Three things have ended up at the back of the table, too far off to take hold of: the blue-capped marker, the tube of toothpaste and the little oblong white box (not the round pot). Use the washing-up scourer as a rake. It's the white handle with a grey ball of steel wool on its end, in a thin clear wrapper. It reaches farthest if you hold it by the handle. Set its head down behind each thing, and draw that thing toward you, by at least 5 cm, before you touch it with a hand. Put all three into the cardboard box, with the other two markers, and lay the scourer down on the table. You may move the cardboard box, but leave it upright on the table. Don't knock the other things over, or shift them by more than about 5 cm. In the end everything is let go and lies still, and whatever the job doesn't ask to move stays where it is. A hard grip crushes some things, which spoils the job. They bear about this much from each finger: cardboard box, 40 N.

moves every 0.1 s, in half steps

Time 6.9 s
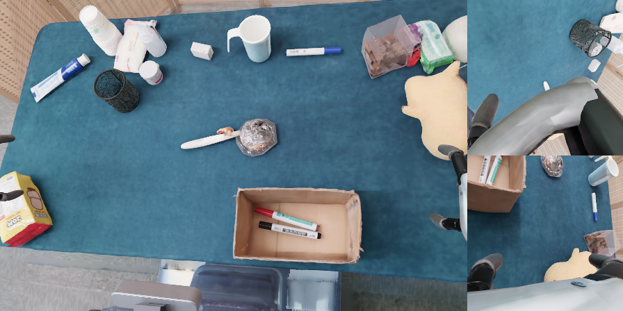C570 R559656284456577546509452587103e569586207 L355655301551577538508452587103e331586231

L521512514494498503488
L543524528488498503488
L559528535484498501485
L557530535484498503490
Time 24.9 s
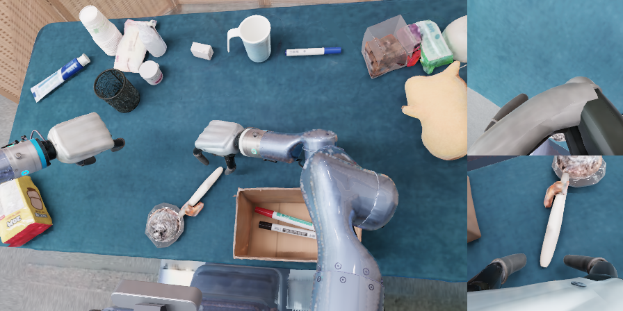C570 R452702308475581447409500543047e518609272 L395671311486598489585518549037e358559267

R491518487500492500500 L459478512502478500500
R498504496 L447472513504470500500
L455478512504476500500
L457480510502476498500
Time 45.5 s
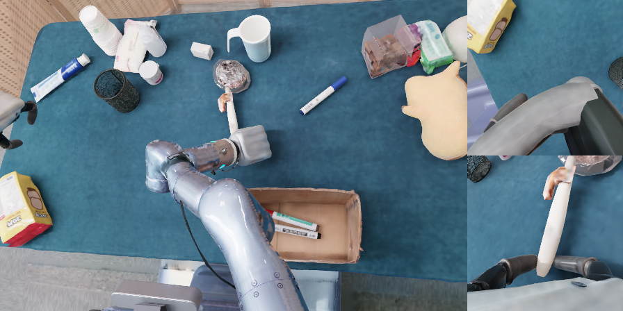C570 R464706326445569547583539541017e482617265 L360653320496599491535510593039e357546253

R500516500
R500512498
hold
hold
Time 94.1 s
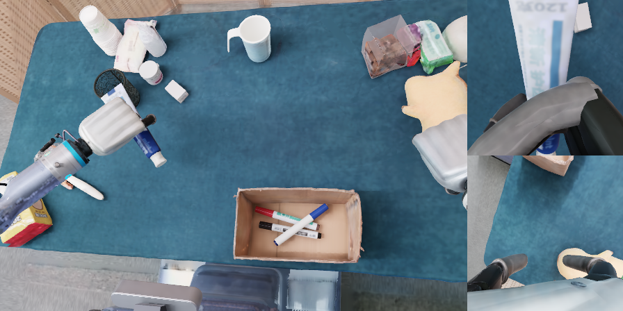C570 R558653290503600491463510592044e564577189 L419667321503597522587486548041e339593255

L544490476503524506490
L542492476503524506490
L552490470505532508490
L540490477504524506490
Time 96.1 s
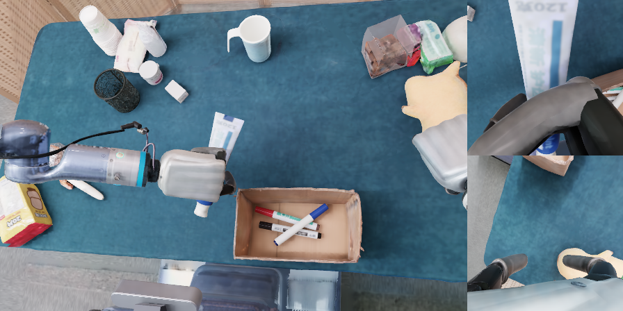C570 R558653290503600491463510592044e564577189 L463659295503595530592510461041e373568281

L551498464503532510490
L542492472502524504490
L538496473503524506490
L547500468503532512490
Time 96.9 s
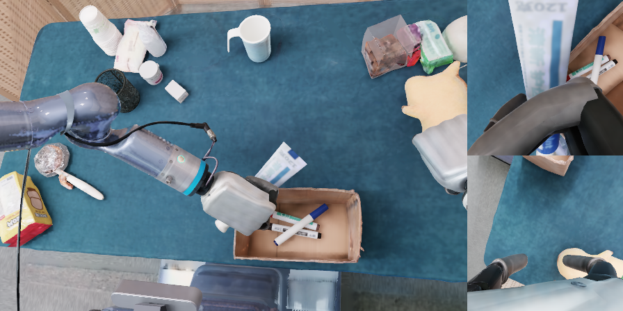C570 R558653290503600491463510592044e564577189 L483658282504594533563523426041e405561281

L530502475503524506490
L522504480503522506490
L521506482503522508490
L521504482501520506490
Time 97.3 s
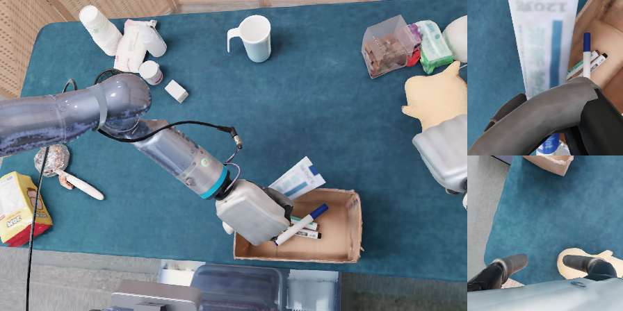C570 R558653290503600491463510592044e564577189 L488658278505594534550527418041e414562279

L515504485501516506490
L509504489500510504490
L509506489500512504490
L507508489501514506490
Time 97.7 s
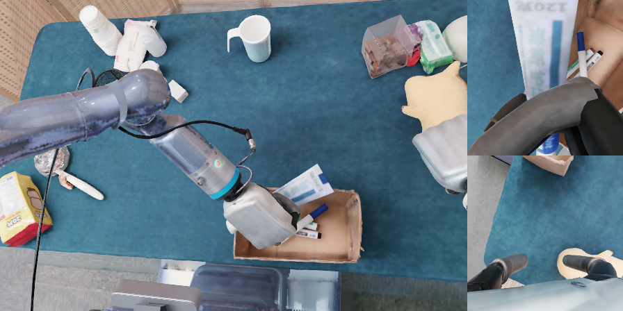C570 R558653290503600491463510592044e564577189 L490659277505594535542529414041e420564278

L509508487501516506490
L509508489501516506490
L505506492500510504490
L501502494
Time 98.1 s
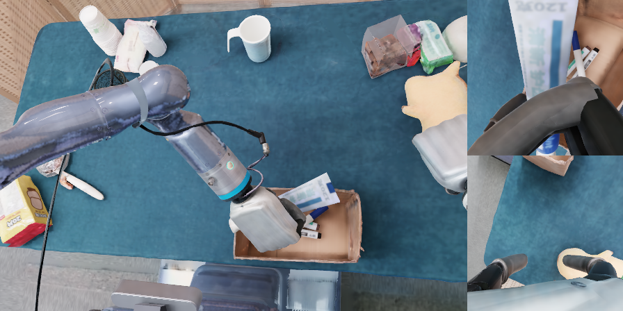C570 R558653290503600491463510592044e564577189 L492659276506593535534531411041e424567277

L498502496
L498502496
L498502496
L500502496
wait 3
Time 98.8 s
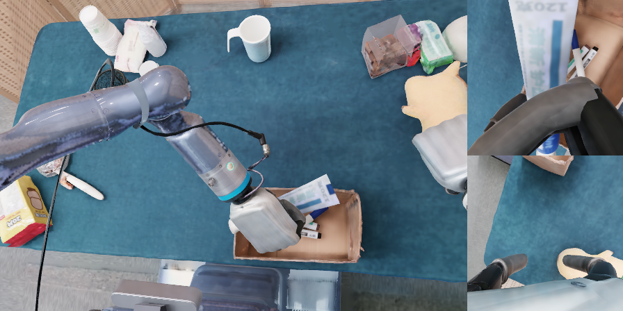C570 R558653290503600491463510592044e564577189 L492660275505594535533531411041e425568277

hold
L518516496500504498490
L536534495498508496490
L529554491496510494490
L517566492496510494490
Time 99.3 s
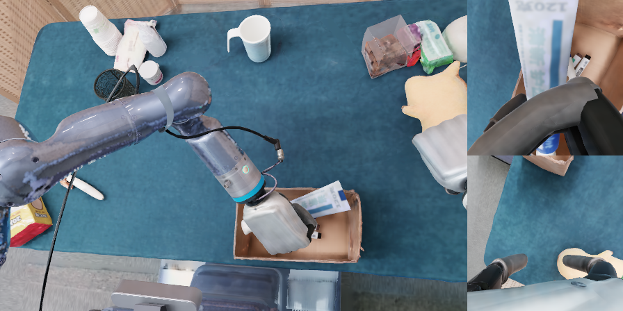C570 R558653290503600491463510592044e564577189 L497668274510594533529529409041e429578277

L506550496498506498490
L502550496
L500562498
L496552498
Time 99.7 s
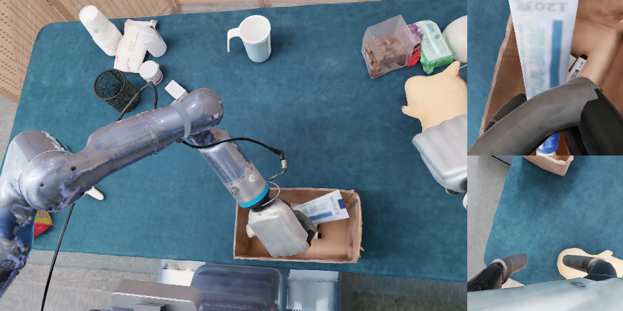C570 R558653290503600491463510592044e564577189 L497679273511594532527528408041e431589277

L496544502
L496542504
L492544503
L494536503
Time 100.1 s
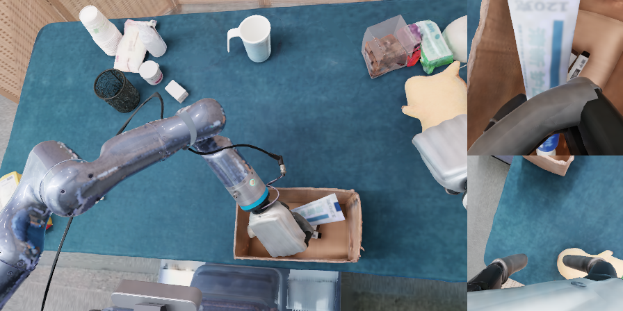C570 R558653290503600491463510592044e564577189 L496687273511594532528528408041e432596277

L496528504
L498522504
L498518504
L498516504
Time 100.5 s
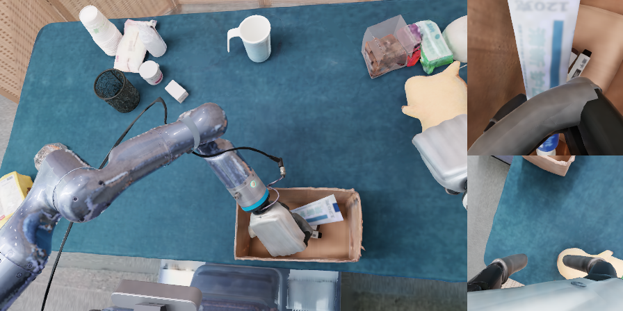C570 R558653290503600491463510592044e564577189 L496691273511594532528528408041e432601275

L496516504
L496516502
L496516502
L498510504
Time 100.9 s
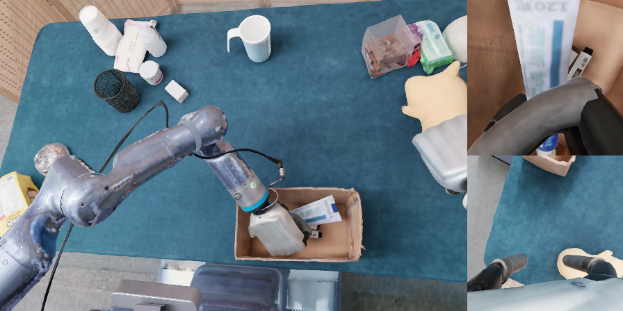C570 R558653290503600491463510592044e564577189 L495694274511594532528528408041e432605274

L498504504
hold
hold
hold
L500500502500500498531
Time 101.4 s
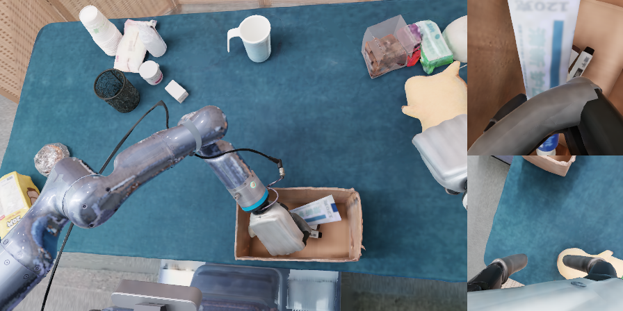C570 R558653290503600491463510592044e564577189 L495694274511594532528528408041e432606274

L500500500500502498531
L500500500500500500522
L500500498500500500506
hold
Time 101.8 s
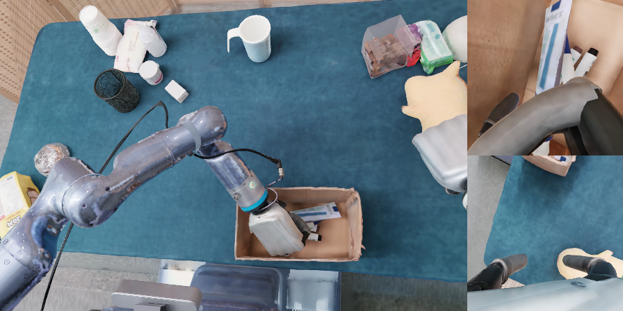C570 R558653290503600491463510592044e564577189 L495695274511594532528528408059e432606274

hold
hold
hold
L500480500
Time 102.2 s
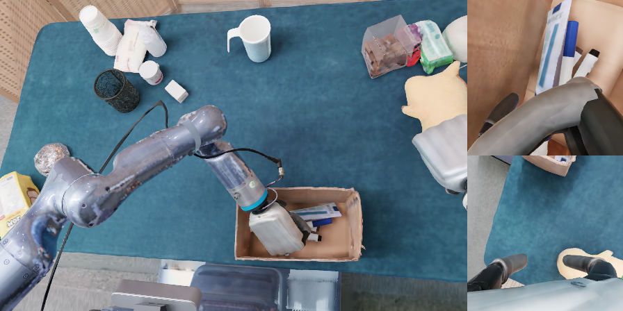C570 R558653290503600491463510592044e564577189 L495694274512594532527528408059e431604275

L500462500
L500436502
L498420500
L498408500
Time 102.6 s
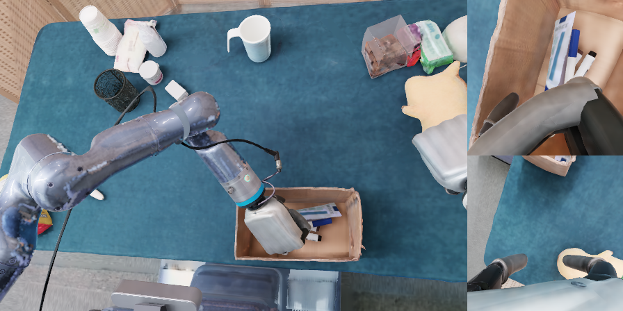C570 R558653290503600491463510592044e564577189 L495680274512594532527528408059e430589278

L498404500
L498402500
L498400498
L492438503498486498500
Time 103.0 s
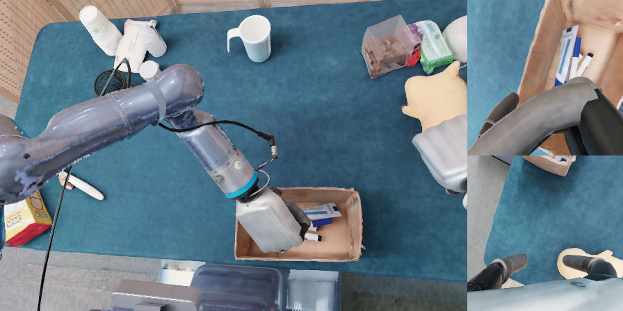C570 R558653290503600491463510592044e564577189 L495661275512594532530528409059e426574278

L489476509496472496500
L476500524494462497500
L471502537494460495500
L460506550494460495500
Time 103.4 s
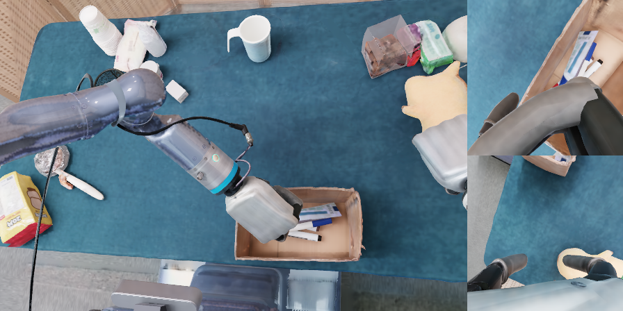C570 R558653290503600491463510592044e564577189 L490660280507595531552523418059e416567280

L456508554494460495500
L453510558494462497500
L453512556494464497500
L466510543496474496500
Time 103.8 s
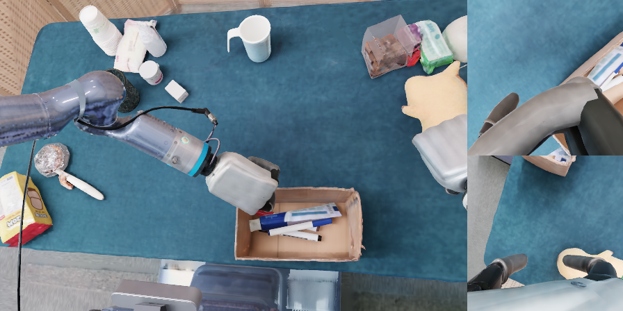C570 R558653290503600491463510592044e564577189 L482662292503596529572518433059e404567284

L465510541494476497496
L460510550494474497500
L458512552496474498500
L458514550496474498500
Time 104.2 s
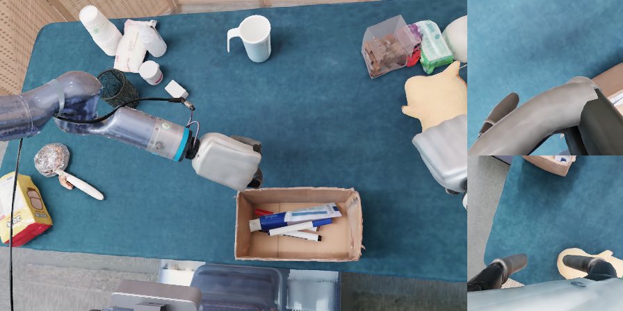C570 R558653290503600491463510592044e564577189 L474664301500597526583514446059e397569285

L456514552496472496500
L454514554496472496500
L456514552496474496500
L456516554496474496500
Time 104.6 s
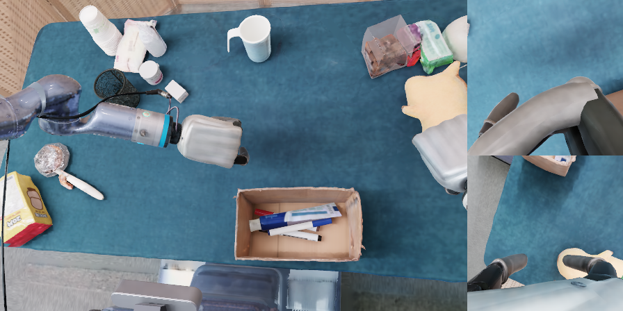C570 R558653290503600491463510592044e564577189 L466667312498597523592510462059e389572286

L455516556496474498500
L455518556496474498500
L454520554496472496500
L454522552496472496500
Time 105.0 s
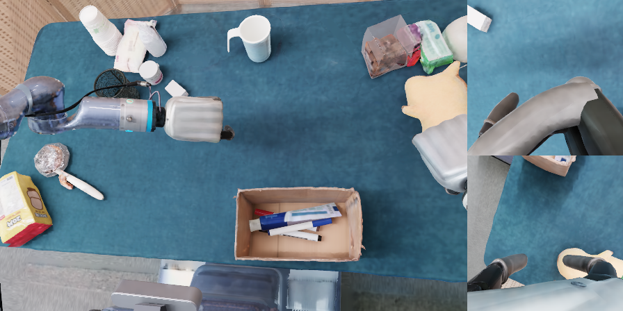C570 R558653290503600491463510592044e564577189 L456670324496598520598508480059e383577286

L456522552496474496500
L456522554496474496500
L456522552494474497500
L458524552494472497500
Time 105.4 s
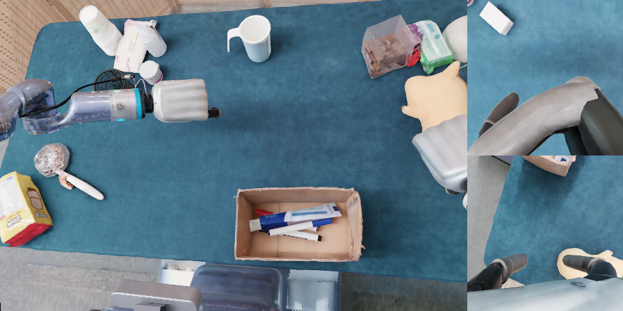C570 R558653290503600491463510592044e564577189 L448674335496599517600505498059e379582286

L456524552496472496500
L458524548496474498500
L460526548496472498500
L460528550496472496500
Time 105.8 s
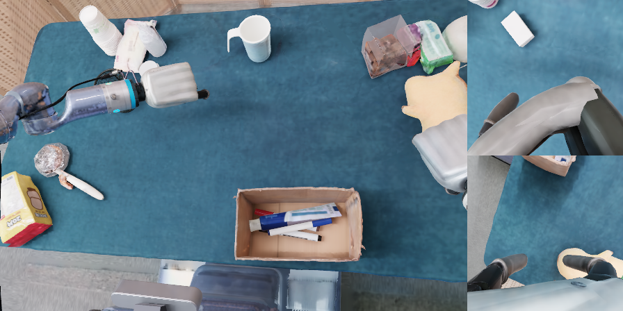C570 R558653290503600491463510592044e564577189 L439678346495599513598503518059e377587286

L462526543496474496500
L462528543496472496500
L462532545494470495500
L467528535494476497500
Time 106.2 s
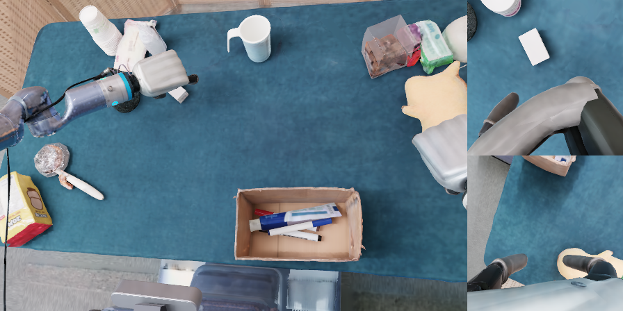C570 R558653290503600491463510592044e564577189 L432684355495599509593501536059e376594286

L469530535496472498500
L469534539494468497500
L474530526494476497500
L482526520498478498500
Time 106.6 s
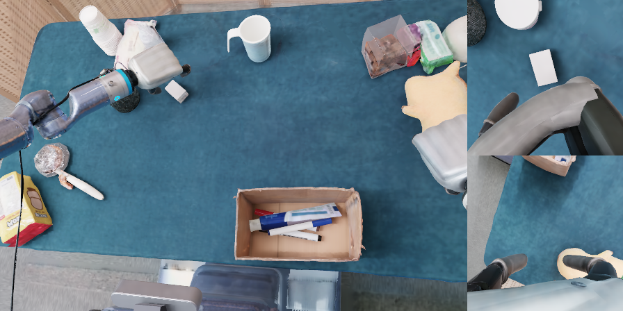C570 R558653290503600491463510592044e564577189 L426689362496600506585501553059e377600285

L485530517496476496500
L485532513492476495500
L489520509496486498500
L494518504498488498500
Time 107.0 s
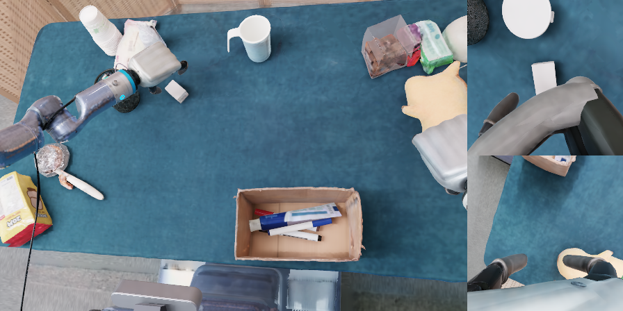C570 R558653290503600491463510592044e564577189 L424693365497600503577500563059e378604284

L498520500498488498500
L500522498496490498500
L500518498496492498500
L498518498498492498500
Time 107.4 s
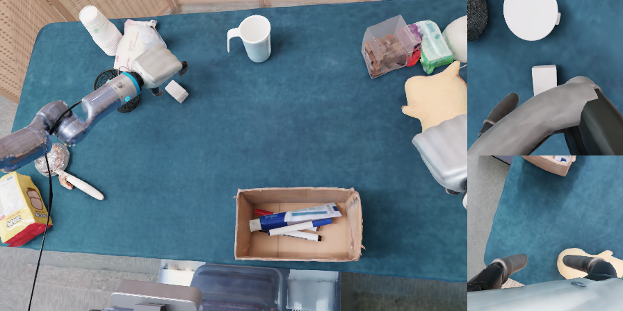C570 R558653290503600491463510592044e564577189 L423696366497600502573501568059e378607284

L498516498498492498500
L498518498498492498500
L500512500498494498500
L500508496
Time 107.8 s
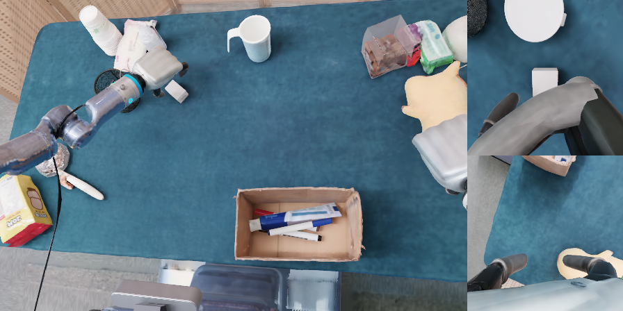C570 R558653290503600491463510592044e564577189 L423699366498600501570501571059e379610283

L500504498
L502504498
L500504498
L502502496
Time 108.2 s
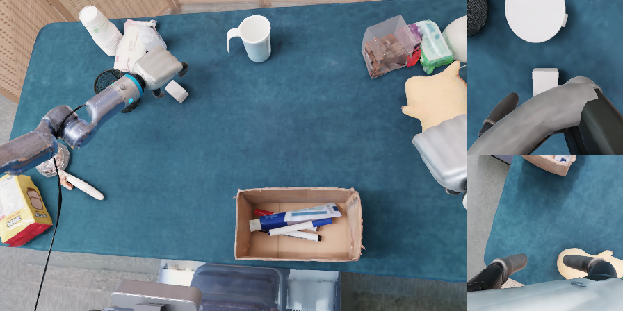C570 R558653290503600491463510592044e564577189 L423699366498600501570501572059e379610283

hold
hold
hold
hold
L498520502
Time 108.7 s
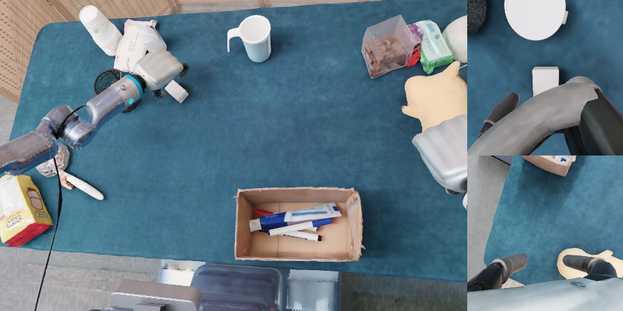C570 R558653290503600491463510592044e564577189 L423700366499600500569501572059e380611283

L498538502
L504546498502502504492
L506540497502502502492
L506522497500502500460
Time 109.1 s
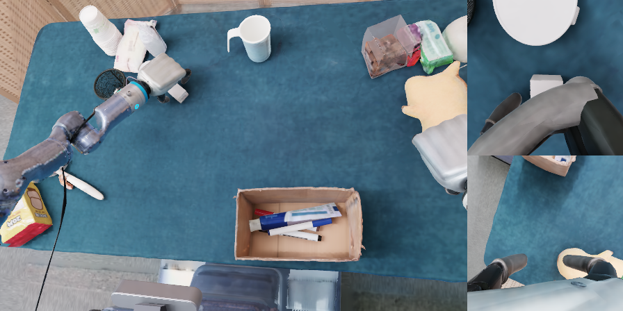C570 R558653290503600491463510592044e564577189 L422708366499600500569501573042e385618281

L502508500502504504460
L504498502502502500475
L506500497500502500477
L504500498500500500477
